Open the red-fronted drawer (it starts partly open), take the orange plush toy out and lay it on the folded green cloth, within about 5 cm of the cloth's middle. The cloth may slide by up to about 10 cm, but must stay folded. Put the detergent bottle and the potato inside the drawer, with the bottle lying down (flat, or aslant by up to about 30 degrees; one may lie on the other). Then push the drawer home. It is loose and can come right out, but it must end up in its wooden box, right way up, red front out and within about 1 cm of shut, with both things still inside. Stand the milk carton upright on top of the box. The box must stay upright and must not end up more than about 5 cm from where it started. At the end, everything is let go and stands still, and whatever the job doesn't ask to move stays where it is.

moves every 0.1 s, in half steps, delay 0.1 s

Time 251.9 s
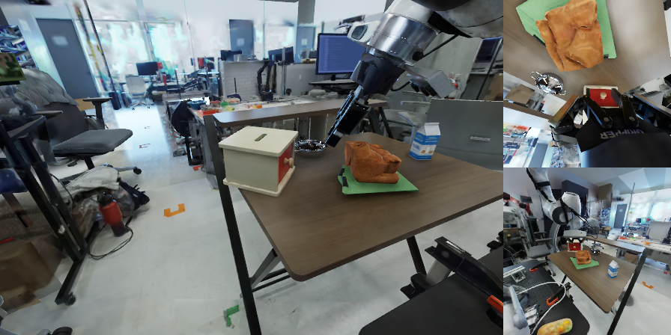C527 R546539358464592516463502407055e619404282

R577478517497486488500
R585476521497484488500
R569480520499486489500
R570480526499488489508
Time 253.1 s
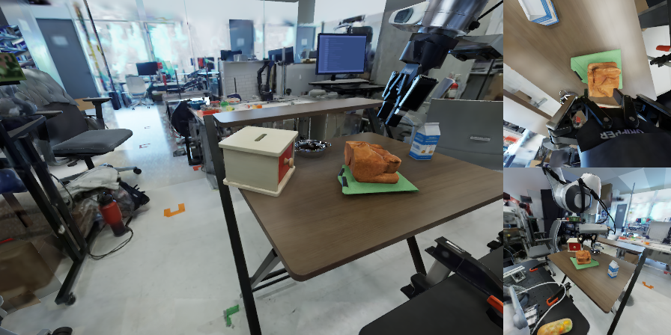C527 R579533367477597508477503403063e628399276

R581494545498488487505
R590494550498486486500
R576496544498488490500
R578500547498488490500
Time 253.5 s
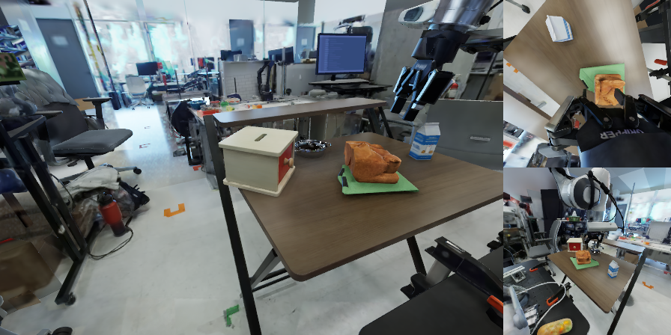C527 R590531371483598506481503402068e630400276

R581504550497488488500
R590508555496486486500
R572512550498488490500
R574516553498488490500
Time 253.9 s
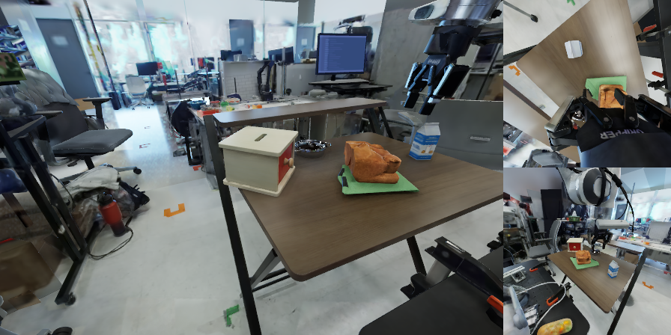C527 R601530376488599504486503401068e632400277

R577520554497488488500
R579522555495488489500
R576522553496488491500
R554520543497492493500
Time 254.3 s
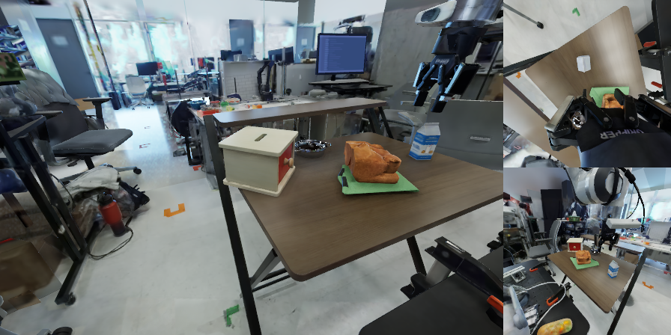C527 R611530380493600503490502401068e634403279

R547522538497492493500
R541524536498492492500
R542524533498492492500
R540524532498492492500
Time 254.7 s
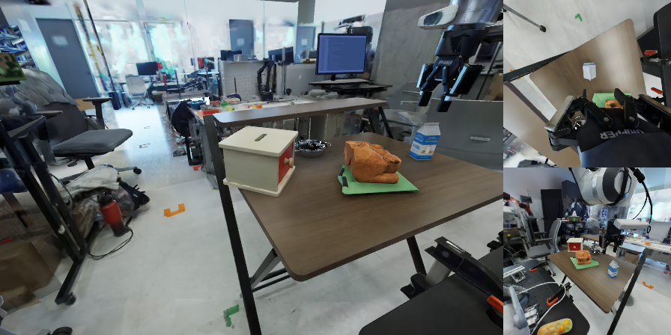C527 R616531383495600502492502400068e635405281

R537524531497492493500
R534522530497492493500
R533522528497494493500
R533522528498494492500
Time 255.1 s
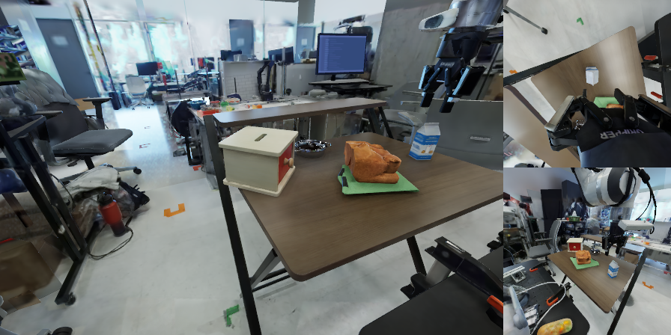C527 R619532385497600501494501400068e636406283

R531522527498494492500
R525522524497494495500
R518520520497494495500
R518518518498496496500
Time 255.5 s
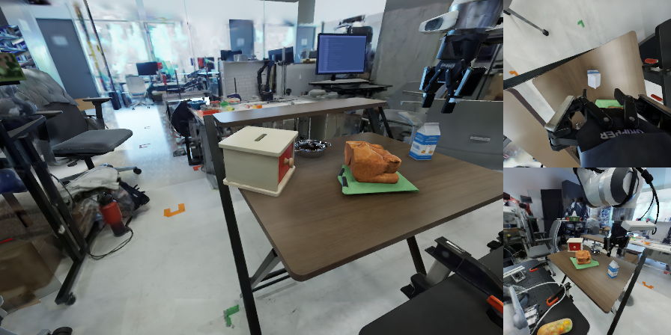C527 R621533386498600501496501400068e636407284

R518518518
R518516518
R514516515
R508512512
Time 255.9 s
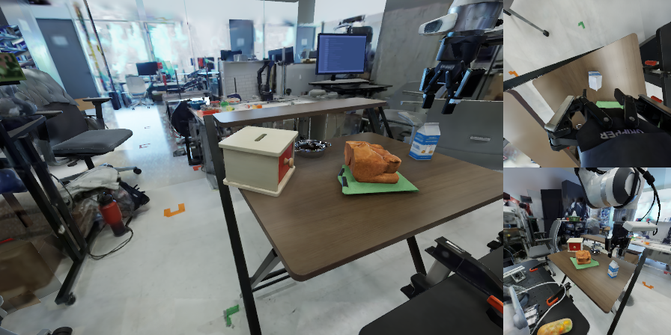C527 R623534387499600500497500400068e636408285

R503506507
R499500503
hold
R499496498
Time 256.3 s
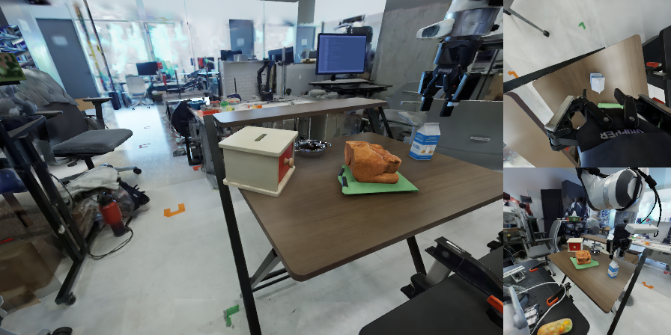C527 R623535389500600500497500400068e637410286

R500496496
R500498496
R502498495
R502498495
R502498495
R500498496
R500498496
R500498496
R500498496
R500498496
R500498496
R500498496
hold
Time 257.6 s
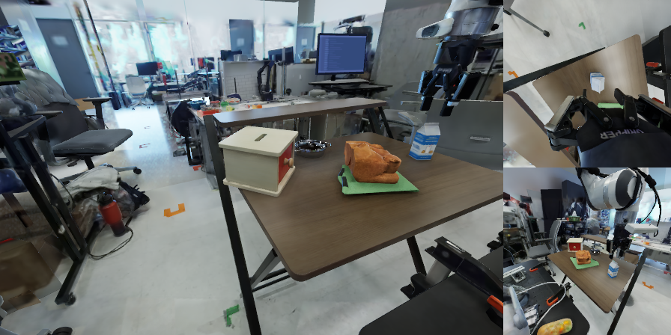C527 R623535388500600500497500400068e637410286

hold
hold
hold
hold
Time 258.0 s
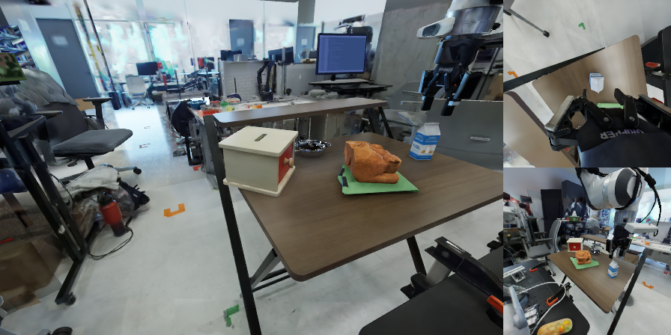C527 R623535388500600500497500400068e637410286

hold
R500526500500496500500
R502548499500494500500
R503552501500494500500
R501560506503492501500
R499560512503494501500
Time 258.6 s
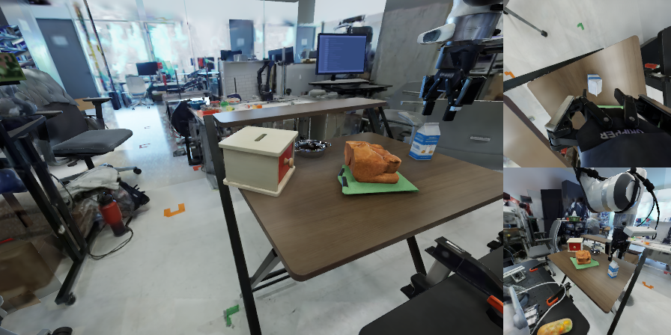C527 R624540386500600498498499400068e637411287

R497556512503494501500
R496544515503494501500
R494538516504494500500
R495532518
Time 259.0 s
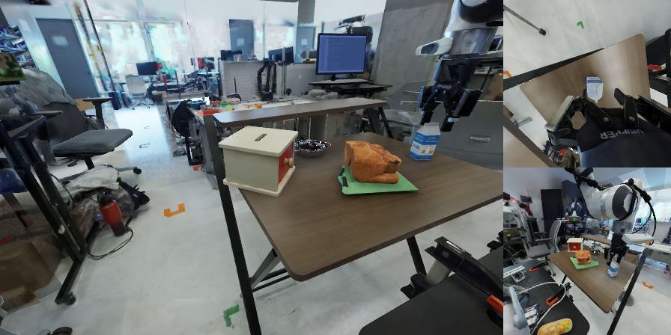C527 R624546385500600498500498400068e637413289

R495532518
R496532515
R496534515
R497534517
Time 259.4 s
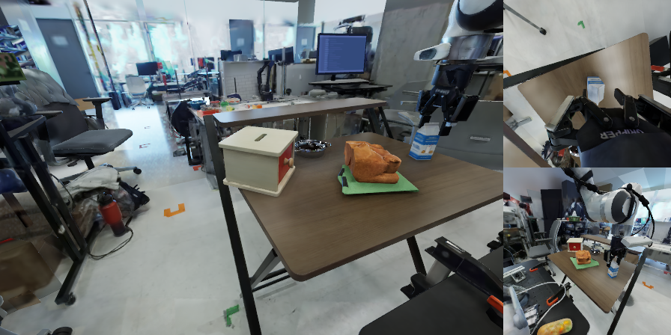C527 R624548385500600499500499400068e637415290

R497528517
R497522517
R495518518
R496514520
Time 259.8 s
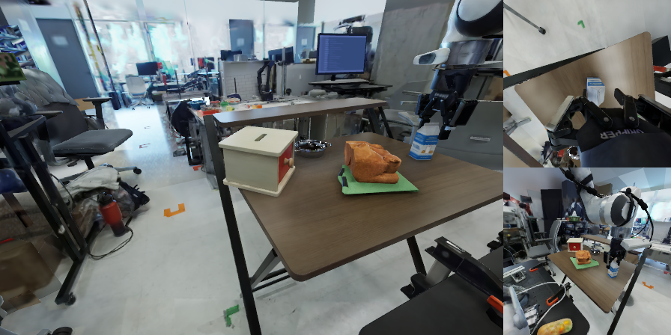C527 R624550385500600499501499400068e637416291

R495514518
R496514520
R497514517
R498510514500500500460
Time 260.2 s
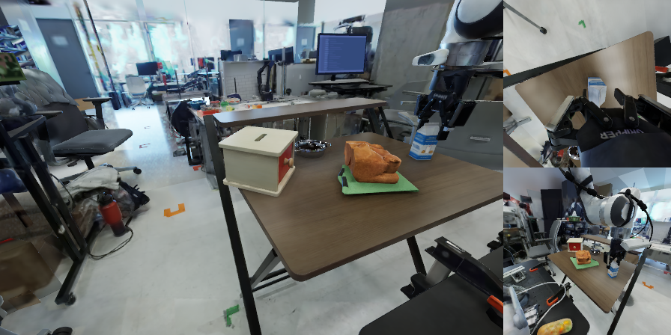C527 R623551386500600500501500400068e637416291

R500506509500500500460
R501502506500500500460
R501498502500500500460
R502496499500500500460
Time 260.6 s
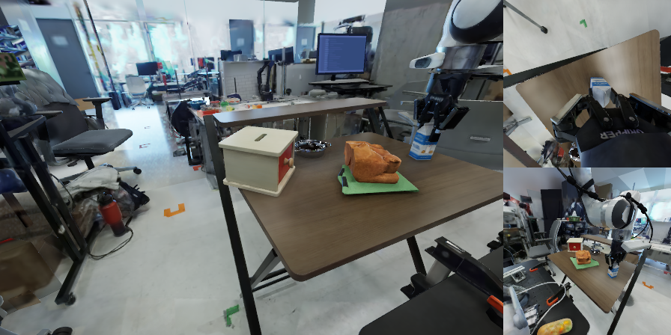C527 R623552388500600500501500400036e637418292

R500498496498500501464
R500498496498500501464
R500498496498500501464
R500498496
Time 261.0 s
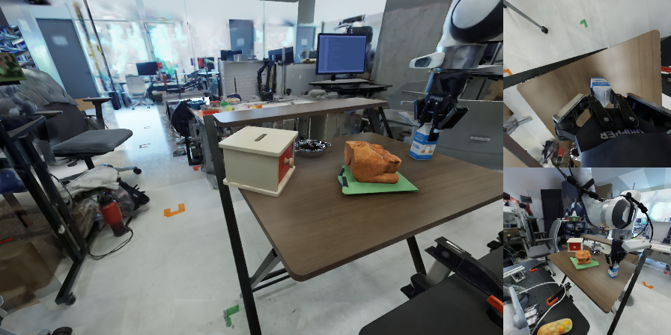C527 R623552388500600500501500400036e637418292

R500498496
R500498496
R500498496
R500498496
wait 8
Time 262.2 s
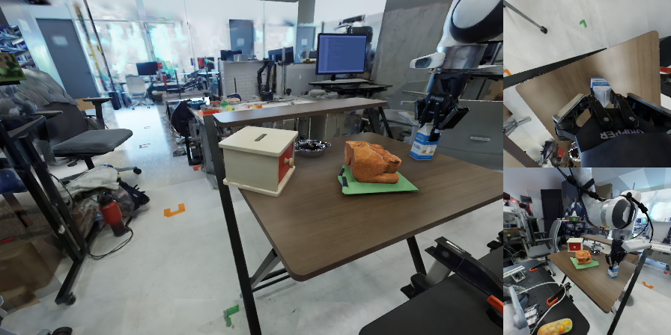C527 R624552388500600500501500400036e638418292

hold
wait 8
R492470497500502500490
R482440495500506500490
R450414488502510499490
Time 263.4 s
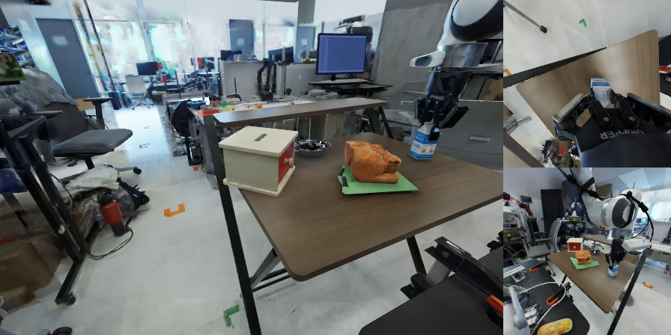C527 R622550388499600500501500400036e637416291

R423398479501512497490
R399400468501516497490
R384408462500518496490
R394426464500516496490
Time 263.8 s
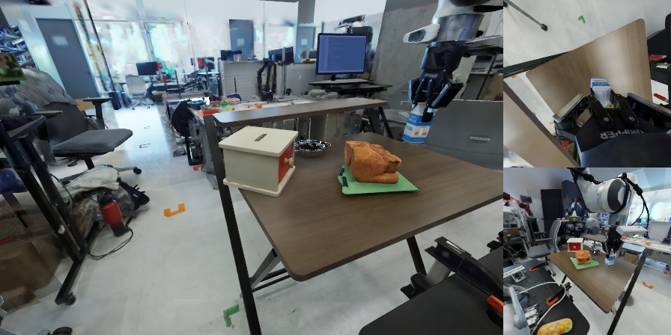C527 R609534386498600500497500400036e632409286

R407440467500516496490
R421450473500516496490
R452470483501514497490
R451472486501514497490
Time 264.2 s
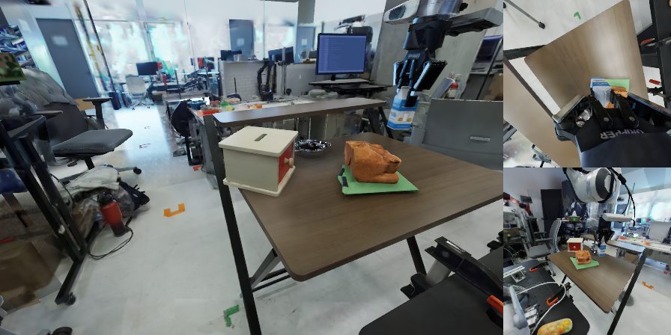C527 R594525382499600500492500400036e626404281

R444470485501514497490
R430464482501516497490
R442470485501512497490
R439468487501512497490
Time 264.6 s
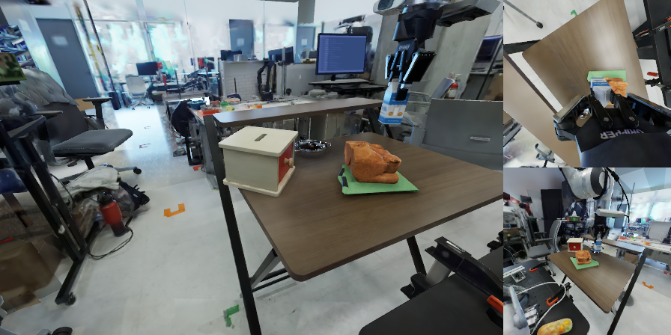C527 R585521379499600499489499401036e623402279

R435468489501514497490
R423464488502516499490
R440472495502514499490
R436470495502514499490
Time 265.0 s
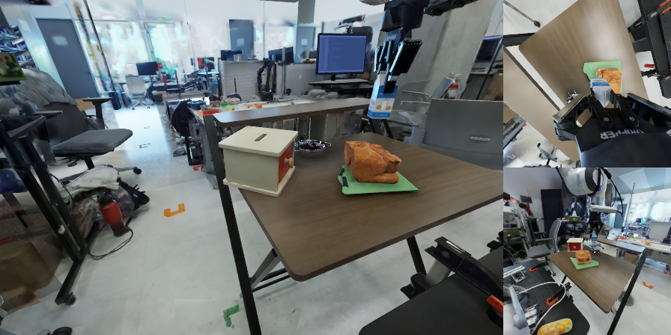C527 R575516376499600499485499401036e620400277

R434470496501514497490
R420468494501514497490
R437474499501512497490
R433474499502514499490
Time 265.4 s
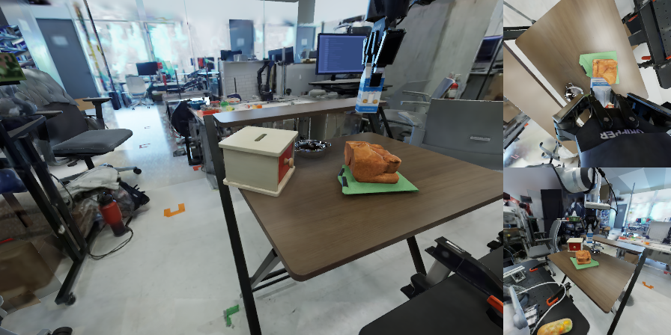C527 R565512373499600499482499402036e617400276

R430474498502514499490
R419472497502516499490
R436480500502514499490
R428482499502514499490
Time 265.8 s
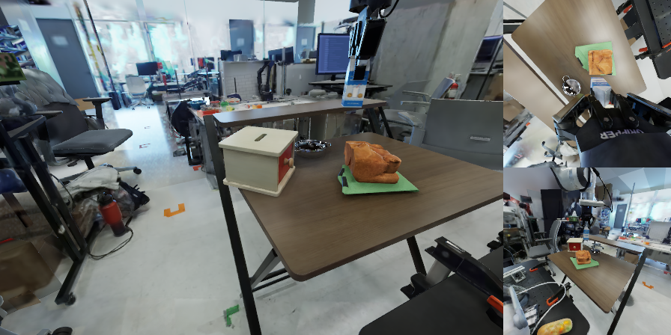C527 R555508371499600499478499402036e614400275

R424484498501514497490
R412484497501516497490
R429490505502512499490
R426498507502512499490
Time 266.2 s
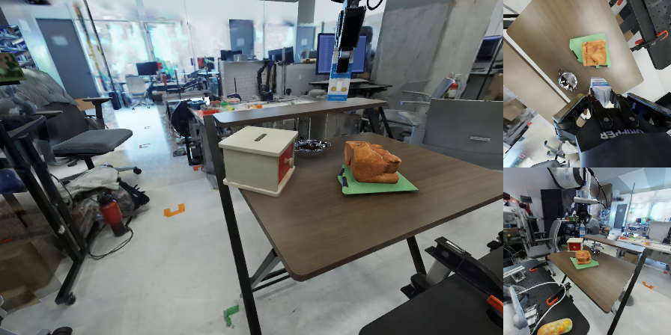C527 R544504367499600499475499403036e610400274

R421502506502514499490
R410504505501516497490
R429506509501514497490
R425514509503514496490
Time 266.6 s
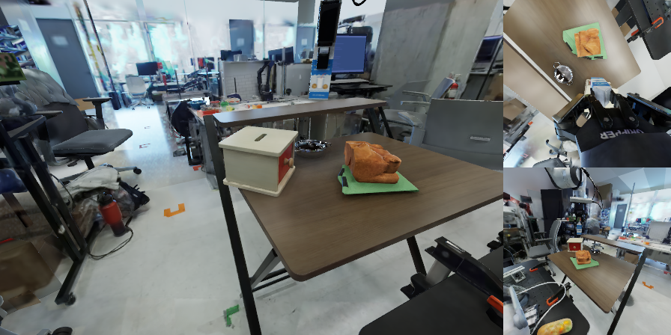C527 R533503364498600499471498404036e606402275

R422520513503514496490
R412526511505514496490
R432524515505512496490
R434540516505512496490
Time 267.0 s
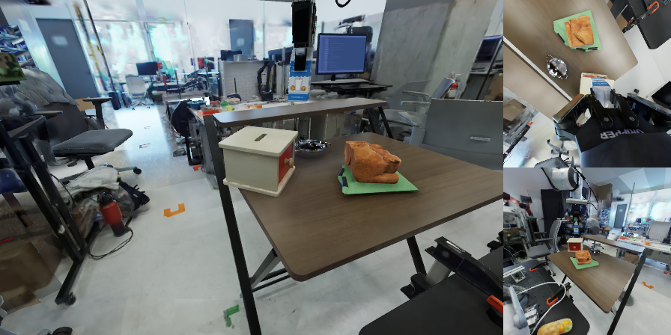C527 R522504362498600498468497405036e602405277

R440554518505514496490
R438562518504516494490
R449570522506516495490
R461570525506514495490
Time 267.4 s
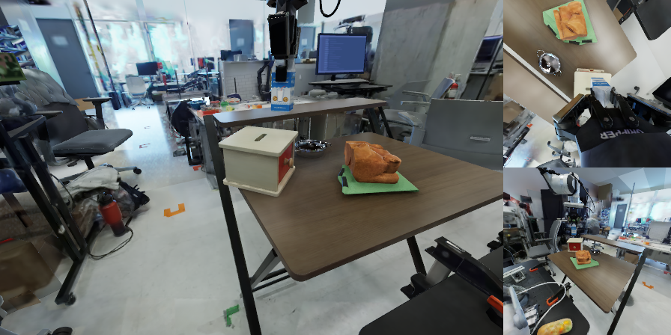C527 R514510359498600497464496407036e597409280

R473564528509512496490
R480556532509512496490
R482546533510512498490
R483536530510510498490
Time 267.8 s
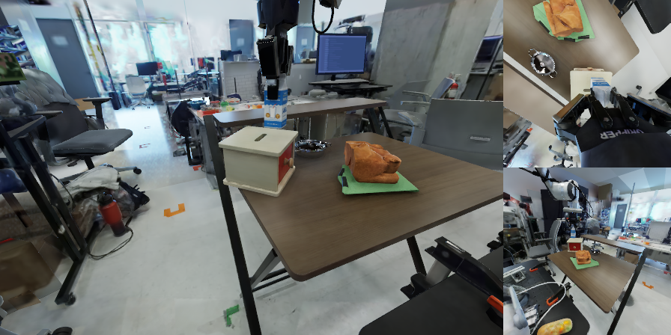C527 R512517359499600496461496408036e595413282

R485532529510508498490
R487532528510506498490
R489534528510506498490
R490536529510506498490
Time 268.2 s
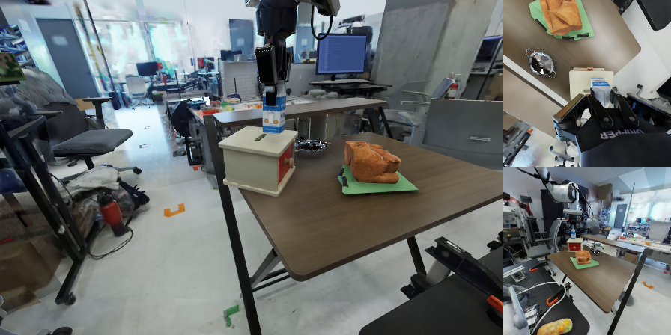C527 R511520359499600496460496408036e594414283

R489536528510506498490
R491530527510506498490
R491524527509506496490
R491520527509506496490
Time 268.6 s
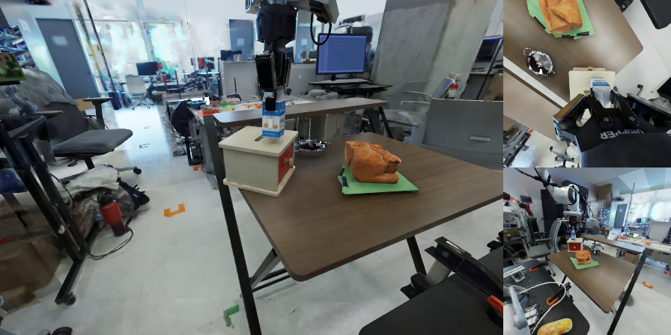C527 R511522360498600496460495408036e594415284

R491518527509506496490
R490516525509506496490
R491518524509506496490
R490516520508504498530
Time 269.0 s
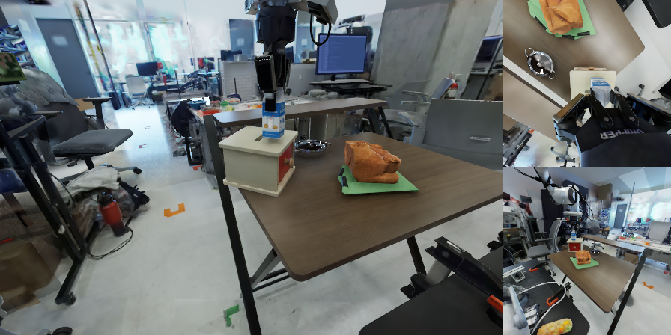C527 R511522361500600498459498409036e593416284

R492512515506504499530
R495506509503502501530
R500500504502502499521
R503498501500500500512
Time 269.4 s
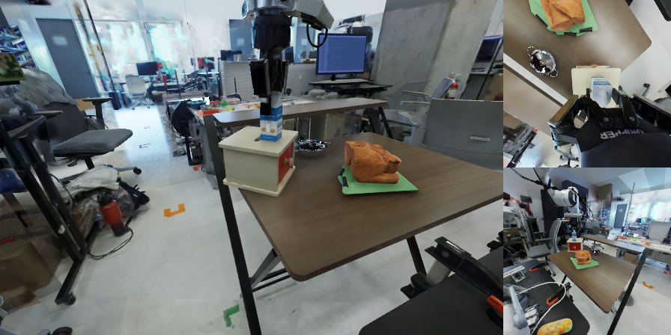C527 R510524363500600500457500410064e591417284

R502496499
R503498496
R503498496
R503500496
R503500496
R503500496
R503500496
R503500496
R503500496
R503500496
R503500496
R503500496
R503500496
R503500496
R503498496
R503498496
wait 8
